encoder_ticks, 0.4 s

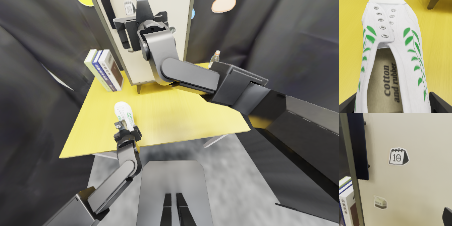R joints -62 2 72 -102 -26 -59 44, 622 118 487, 91 41 -1, 41 -91 0, 100. L joints -13 -23 -37 114 11 66 -28, 417 250 115, 80 35 -49, 41 -91 0, 65. Torso joints 40. Base. Camera 220 26 601, 51 0 -86, -2 -100 -1
1338,2071,2869,886,1757,1372,2545,100,1899,1787,1622,3349,2170,2801,1728,65,40,0,0,2048

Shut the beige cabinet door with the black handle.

1338,2071,2869,886,1757,1372,2545,99,1899,1787,1622,3349,2170,2801,1728,24,40,8,18,2074
